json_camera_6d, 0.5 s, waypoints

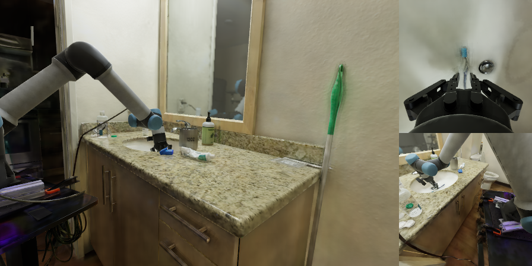R -206 158 1137, 21 97 -9, 78 -12 61, 29. Camera 222, 4 -99 -15
{"arm": {"position": [-0.206, 0.158, 1.137], "rotation": [-0.588, 0.198, 0.784, 0.780, -0.116, 0.615], "gripper": 0.029}}

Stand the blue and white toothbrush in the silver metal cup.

{"arm": {"position": [-0.203, 0.173, 1.135], "rotation": [-0.591, 0.193, 0.783, 0.780, -0.109, 0.616], "gripper": 0.024}}
